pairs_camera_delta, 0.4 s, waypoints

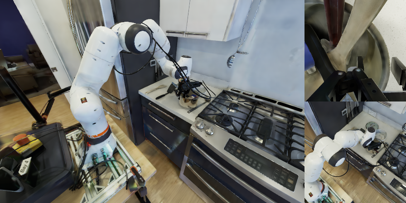R 250 -32 985, 8 77 64, -95 26 -20, 44. Camera 634, -2 -81 -58

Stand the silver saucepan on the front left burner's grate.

position x=+0 y=+0 z=+0 grip=-40
